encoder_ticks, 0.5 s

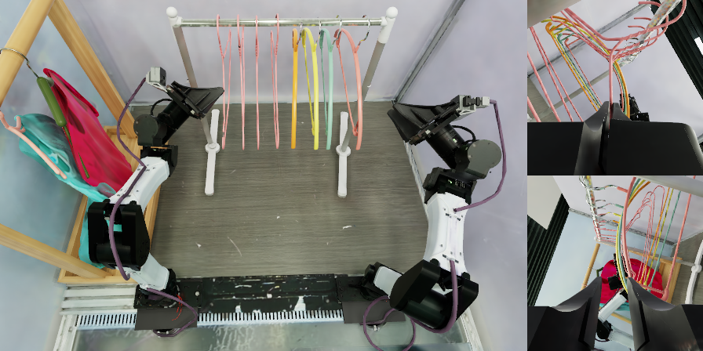R joints -28 70 58 39 -61 101, 336 -291 437, 79 57 22, 31 -7 -95, 31. L joints -7 96 68 61 40 -89, 435 122 406, 58 -70 40, -53 4 85, 3. Camera -86 28 947, 46 -2 -89, -3 -100 1
1728,2840,2709,2491,1358,3197,31,1974,3145,2824,2738,2501,1033,3

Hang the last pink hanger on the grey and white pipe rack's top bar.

1728,2840,2709,2491,1358,3197,32,1975,3143,2825,2736,2501,1041,32
